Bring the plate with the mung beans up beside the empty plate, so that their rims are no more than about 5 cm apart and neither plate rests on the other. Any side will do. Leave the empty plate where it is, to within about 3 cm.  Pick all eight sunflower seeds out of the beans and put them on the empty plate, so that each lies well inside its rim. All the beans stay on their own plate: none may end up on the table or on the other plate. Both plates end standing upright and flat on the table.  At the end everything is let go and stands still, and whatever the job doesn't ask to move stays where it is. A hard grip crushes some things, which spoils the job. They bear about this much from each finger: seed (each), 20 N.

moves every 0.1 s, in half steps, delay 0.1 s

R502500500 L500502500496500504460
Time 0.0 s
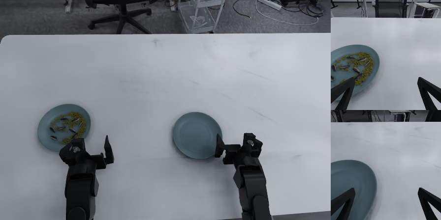C563 R570676323495538592600500506099e588671204 L451672315490535593599499511099e453671194

R502502496 L498502502493500509460
R506502497 L496504504484500521460
R512502495 L496506504478500528460
R520500496 L499494514479502532475
R526500496 L496484522479502534490
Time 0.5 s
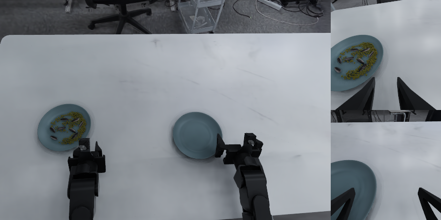C563 R571676323495538592600501506099e589671204 L449679311481551584598519511023e451670196

R529498494 L496478530479502534500
R529498494 L496478530479502534500
R531498493 L498482526479502534500
R531498491 L496486526479502536500
R531500489 L496488526477502536500
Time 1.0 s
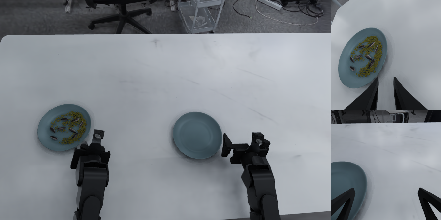C563 R577675324495537593600501505099e593670203 L448679312463562569587549502023e447670205

R531502487 L494488526475502536500
R531502487 L492486527477502536500
R531500487 L492488527477502536500
R527500488 L490494527477502536500
R525502488 L490494529477502536500
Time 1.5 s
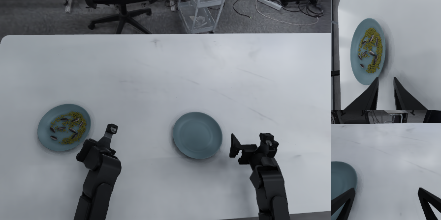C563 R583674323495538593600501505099e597668202 L446682313444564552569571486023e445668214

R521500490 L488494527477502534500e516496549
R521502490 L488492527479500532500e528498545
R515502489 L500492522487496517500
R511504489 L504486526493500511500
R507504491 L500478526500500506500e520500522
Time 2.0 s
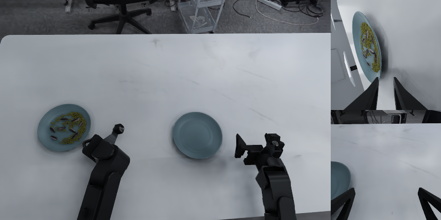C563 R586674322495538593600501505099e599668202 L444685313430560540551580470023e447668221

R505504490 L500478524e519500518
R505504490 L506482521506498497500
R505504490 L502480518
R505504490 L499482518
R502502494 L499482518
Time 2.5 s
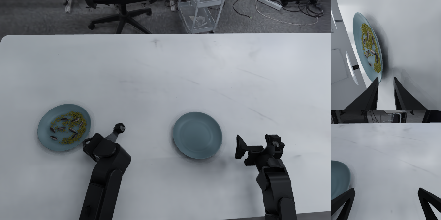C563 R587674321495538592600501505099e600667201 L444684314429559540550581469023e449668222

L499482516
L499488510
L500494504
hold
hold
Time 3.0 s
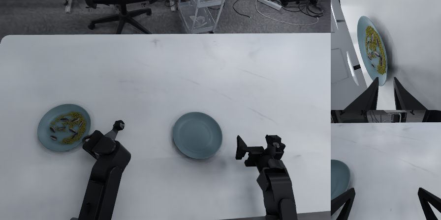C563 R587674321495538592600500505099e600667201 L444682316429558541549582470023e450668223

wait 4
L501500506
L501504512
L493512515e526504504
L483520515e528506500
L481530506
L475528508
L475518508
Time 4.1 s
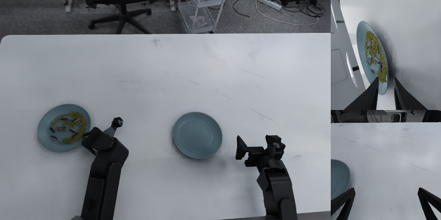C563 R587674321495538592600500505099e600667200 L442686320430558542551581471023e453668224

L477512506e510502501
L482508501498498504477e510502497
L492510495498496498477
L506506499498502498490
L506504499
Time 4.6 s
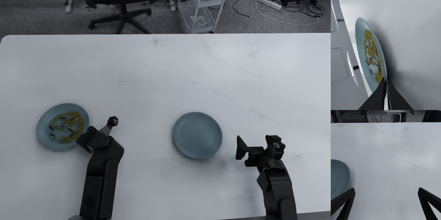C563 R587674321495538592600500505099e600667200 L438687321429557541549582471003e453668225

L504504498
L504504498
L504500498
L504498498
L504492498
L506486499
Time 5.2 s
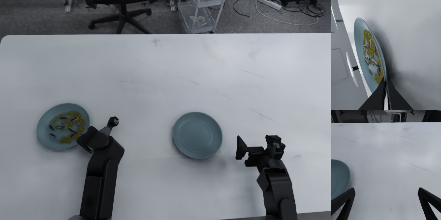C563 R587674321495538592600500505099e600667200 L438687320429558540550581470003e454668225

L504484500e520504498
L504484502e524504498
L502488498
L496492500
L492494497
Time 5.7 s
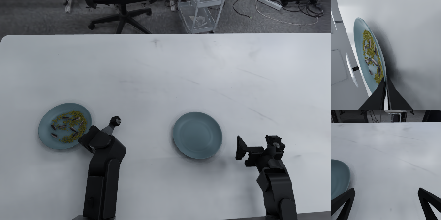C563 R587674321495538592600500505099e600667200 L440685320430559540550581469003e456669225

L492494497
L492494497
L494496498
L494498498
L496500498
hold
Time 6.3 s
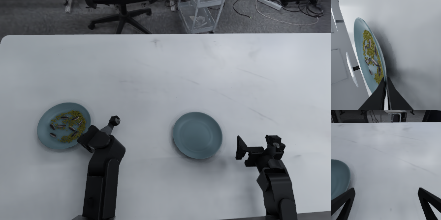C563 R587674321495538592600500505099e600667200 L439684320430558541550581470003e456669225

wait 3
L506502497500502500498
L512502497500506500498
L531504493500516500498
L545508488498522500498
L566512481498532500498
L575526470494536501498
L576538454490538503498
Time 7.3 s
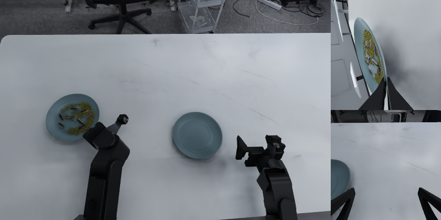C563 R587674321495538592600500505099e600667200 L449679324439556556543583465003e455669224

L578542454490540501498
L578534456492540501498
L580532458492540501498
L582534457492540501498
L582536455492540501498
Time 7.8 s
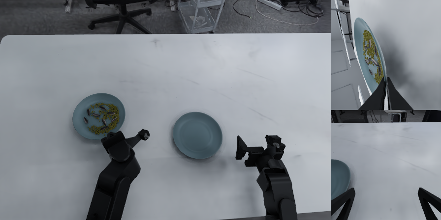C563 R587674321495538592600500505099e600667200 L467679321460555573528584453003e451669219

L580538452492540501498
L580538452490540501498
L576538454490538501498
L574536456492536499498
L556536458492528501498
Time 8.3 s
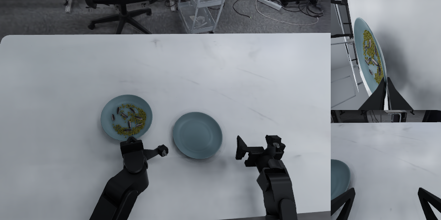C563 R587674321495538592600500505099e600667200 L485680318485555582511584446003e447668219

L541536463492522501498
L527538468492514501498
L516542471492508501498
L510544475492504499498
L504550474492502501498
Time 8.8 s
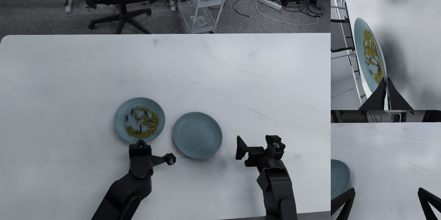C563 R587674321495538592600500505099e600667200 L491681316493555584507584446003e445667219

L502548472492502503520
L504546470490502503520
L505542468490502503516
L505542468490502501500
L507540468490502501500
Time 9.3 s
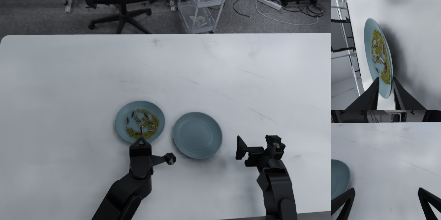C563 R587674321495538592600500505099e600667200 L491682317493554584506584446022e445667219

L505542468490502501500
L504538472490502501500
L500526480492500501500
L501510492
L502504496
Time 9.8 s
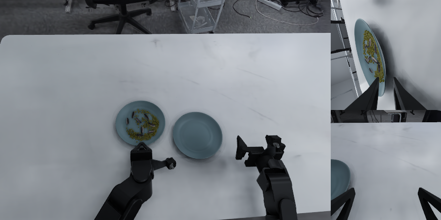C563 R587674321495538592600500505099e600667200 L492686314493557582505582443022e445668217

L502504496
L500504496
hold
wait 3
L501492490
L502484480
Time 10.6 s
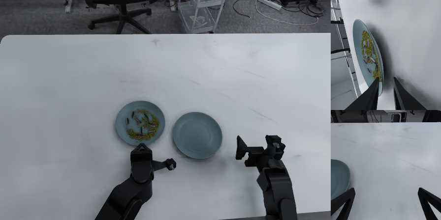C563 R587674321495538592600500505099e600667200 L491687313493558581505581442022e444668216

L504470472498506500500
L504456474494510500500
L496444500486516503493
L490438523480522504493
L481432565484524505495
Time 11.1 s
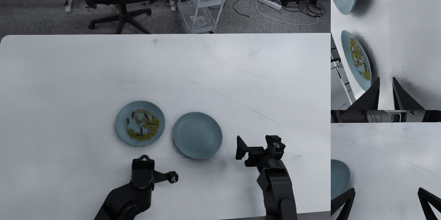C563 R587674321495538592600500505099e600667200 L494689300503576565493565424015e444667219

L479416603490522503500
L475432610486522505500
L484454601480522504500e480438639
L486460599478522504500e468420642
L469462602479524512500
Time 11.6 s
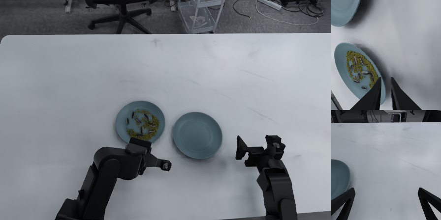C563 R587674321495538592600500505099e600667200 L493682313517589543472546416015e441657241

L466468594475526512500
L472468592477526512500
L466464594477528514500
L460462595479526516500e478284645
L456464591478526518500
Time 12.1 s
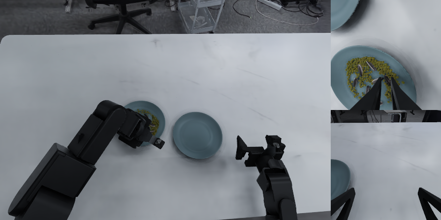C563 R587674321495538592600500505099e600667200 L492684324523597508448520417015e436629270

L455466587478528520500
L457472579484522521500
L484472569489522517500
L497482556499512512500e589436538
L493486556511502513500
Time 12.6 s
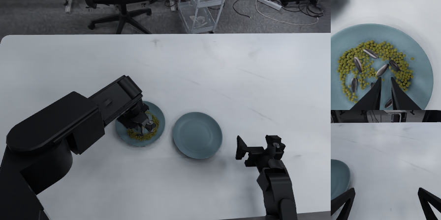C563 R587674321495538592600500505099e600667200 L488689331515597482432497427015e448600288

L496476550512500505500
L494478548512500505500
L495478540511502507500
L493478534511502507500
L500500500500500500500
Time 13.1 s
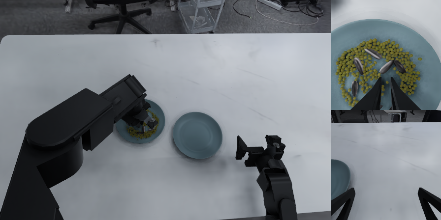C563 R587674321495538592600500505099e600667200 L488689334516597483433498426014e454599290

L500500500500500500500
L498490500
L500490500
L498480502
L498470504504502500500
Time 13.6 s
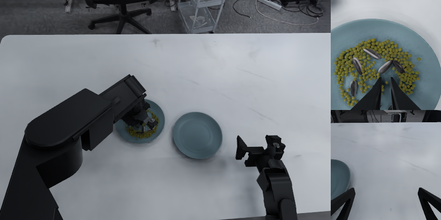C563 R587674321495538592600500505099e600667200 L487689333515597483433497426014e454599290

L494450522508502501500
L493432542512504499500
L492432553514504501500
L489430565516504503500
L491442563516502503500
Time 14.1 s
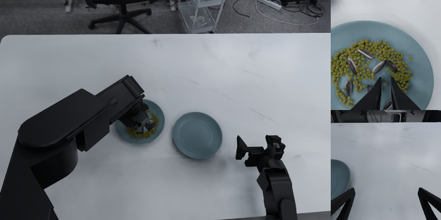C563 R587674321495538592600500505099e600667200 L486688333515597482432497427014e452599289

L493458556514500503500
L508466545512502501500
L515474541512502503500
L513478535510504503500
L512482529508504503500
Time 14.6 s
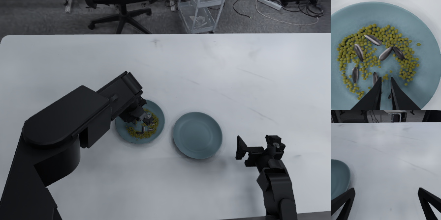C563 R587674321495538592600500505099e600667200 L484688338515598485433499426014e454598290

L508478525506502502500
L508476523506502502500
L508476521506502502500
L508476521506504500500
L510476521506504500500
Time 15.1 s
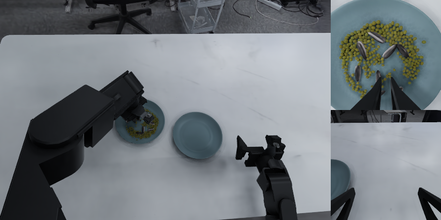C563 R587674321495538592600500505099e600667200 L484688338515598486433499426014e456598290

L508476519508502503500
L509478515506502500500
L509478513
L505480514
L503480514
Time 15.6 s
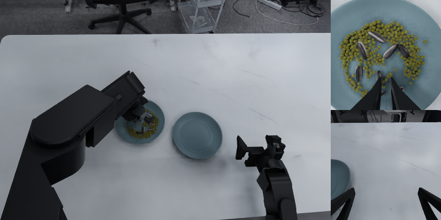C563 R587674321495538592600500505099e600667200 L485688339513598486432499426014e457597291

L501482514
L501484510
L502494504
hold
hold
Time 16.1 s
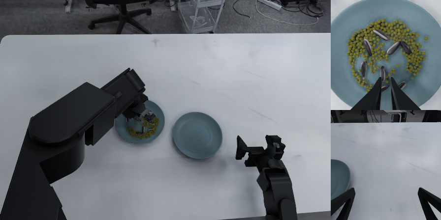C563 R587674321495538592600500505099e600667200 L485686340513598488432500427014e457596291

hold
L502504500
L506508500
L508512501
L512518499
L504528494
L497538490
L493538483
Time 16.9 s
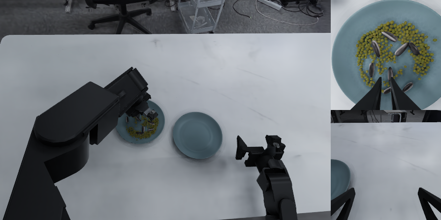C563 R587674321495538592600500505099e600667200 L487686343514599491432503427014e459596291

L496534482494498503500
L500534478494500501500
L500534478
L498534476494500501500
L494534475494500501500
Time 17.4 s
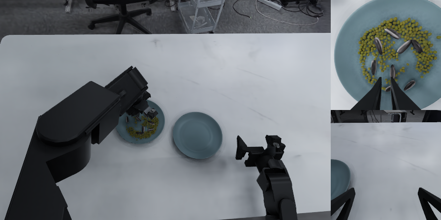C563 R587674321495538592600500505099e600667200 L487685344514599491432503427014e460597291

L496534478494500501500
L496532478494500501500
L498526482
L499512490
L499508494
L499508494
